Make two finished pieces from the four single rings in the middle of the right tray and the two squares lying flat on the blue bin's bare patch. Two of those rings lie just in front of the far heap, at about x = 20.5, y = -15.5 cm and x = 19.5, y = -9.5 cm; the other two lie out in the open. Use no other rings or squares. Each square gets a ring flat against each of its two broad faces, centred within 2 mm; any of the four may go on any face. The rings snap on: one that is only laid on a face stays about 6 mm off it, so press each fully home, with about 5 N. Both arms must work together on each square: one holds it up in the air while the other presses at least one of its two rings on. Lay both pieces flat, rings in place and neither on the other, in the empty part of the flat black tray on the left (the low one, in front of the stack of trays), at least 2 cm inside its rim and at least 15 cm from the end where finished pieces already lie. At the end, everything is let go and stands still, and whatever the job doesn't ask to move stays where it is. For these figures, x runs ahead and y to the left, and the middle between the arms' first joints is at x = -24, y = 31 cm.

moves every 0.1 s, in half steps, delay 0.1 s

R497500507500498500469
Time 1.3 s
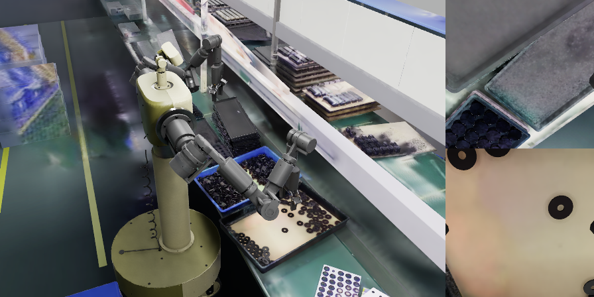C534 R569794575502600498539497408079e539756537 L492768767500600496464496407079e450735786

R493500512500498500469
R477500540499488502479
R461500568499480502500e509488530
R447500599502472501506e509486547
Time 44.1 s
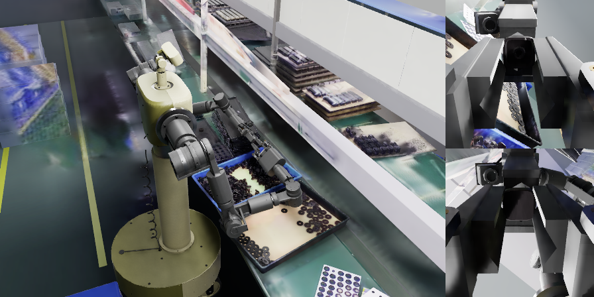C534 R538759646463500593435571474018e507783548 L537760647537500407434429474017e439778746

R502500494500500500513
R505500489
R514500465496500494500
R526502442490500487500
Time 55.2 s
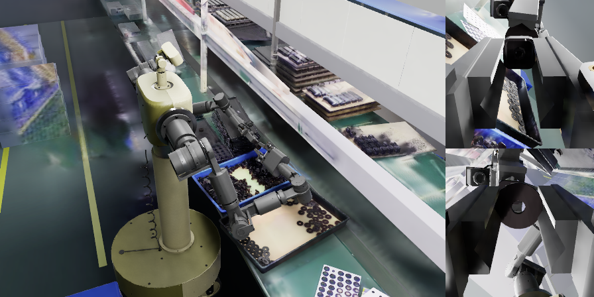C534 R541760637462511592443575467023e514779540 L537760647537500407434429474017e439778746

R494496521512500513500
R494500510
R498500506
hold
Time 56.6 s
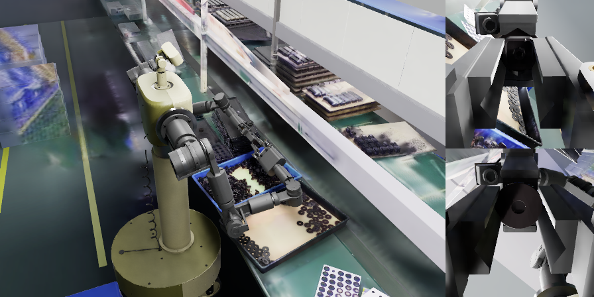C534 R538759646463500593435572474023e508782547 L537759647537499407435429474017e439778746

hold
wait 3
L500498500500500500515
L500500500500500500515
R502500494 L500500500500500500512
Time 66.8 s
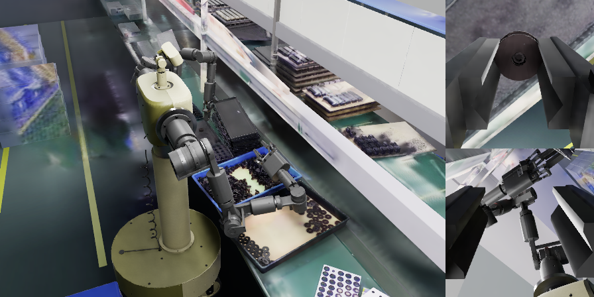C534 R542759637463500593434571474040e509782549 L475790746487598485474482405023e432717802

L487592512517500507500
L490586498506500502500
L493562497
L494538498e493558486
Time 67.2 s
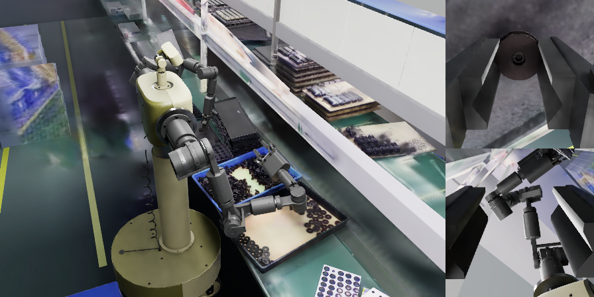C534 R542759637463500593434571474040e509782549 L473806748484598493474489404023e435725800

L498520499e494546489
L500508500e497534490
Le499520493
Le500512496
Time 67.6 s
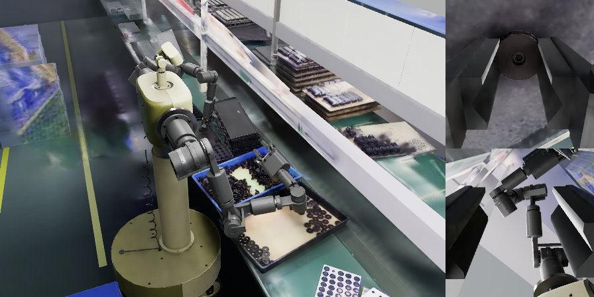C534 R542759637463500593434571474040e509782549 L473810747484598493474489404022e434731798

Le500510496
Le500510496
L500500500500500500514
L500500500500502500510
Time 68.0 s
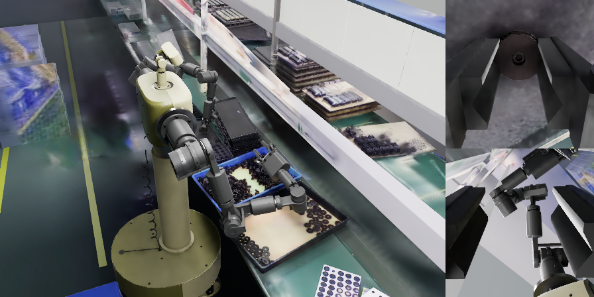C534 R542759637463500593434571474040e509782549 L473810747484598493474489404025e434731798

L500498500500500500507
L500496500e502508496
L504472502e507492499
L509448504e513484499
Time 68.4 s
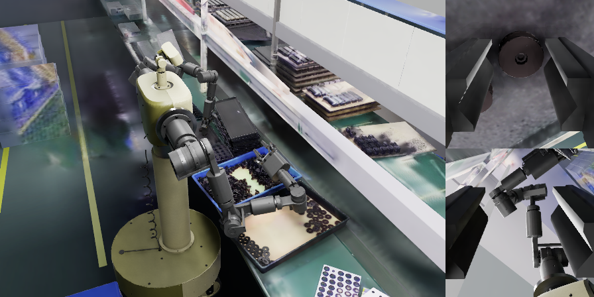C534 R542759637463500593434571474040e509782549 L474808747484598493474489404032e435730798

L511436505500502500523e516492493
L512432503500502500523e519496490
L509448504500500500517
L506466502
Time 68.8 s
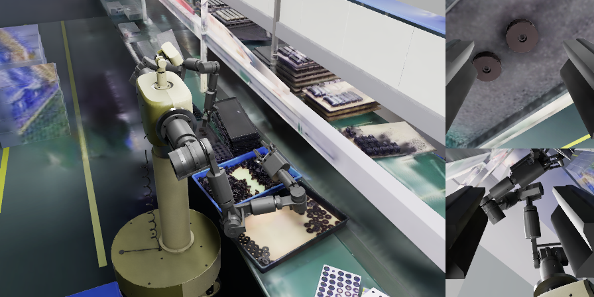C534 R542759637463500593434571474040e509782549 L475796748484598493474489404053e438727798

L504484502e507512492
L501496498e504520491
hold
hold
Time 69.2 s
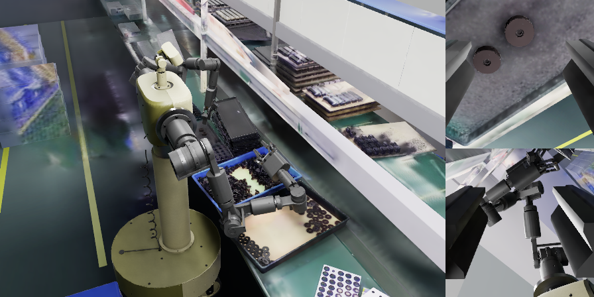C534 R542759637463500593434571474040e509782549 L475793748484598493474489404054e439728797

hold
hold
hold
hold
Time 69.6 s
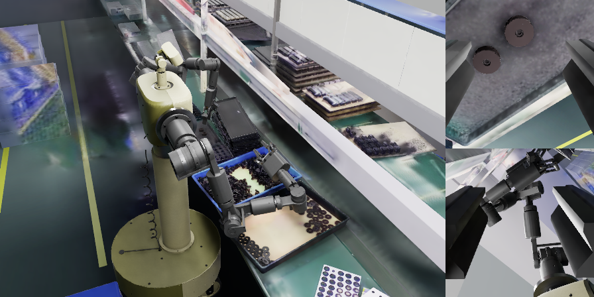C534 R542759637463500593434571474040e509782549 L475793748484598493474489404054e439728797

hold
hold
hold
hold
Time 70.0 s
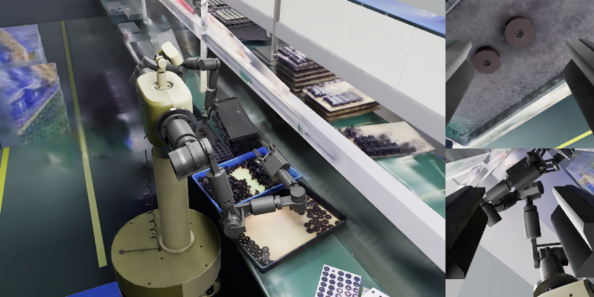C534 R542759637463500593434571474040e509782549 L476793748484598493474489404054e439728797

hold
hold
hold
hold
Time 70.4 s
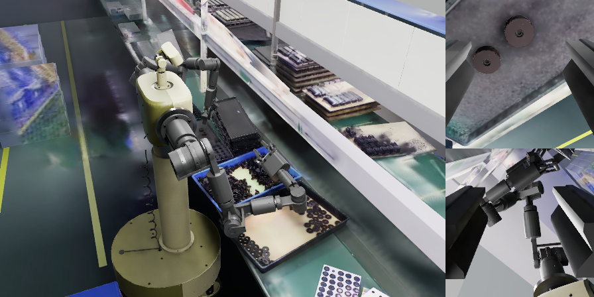C534 R542759637463500593434571474040e509782549 L476793748484598493474489404054e439728797

done
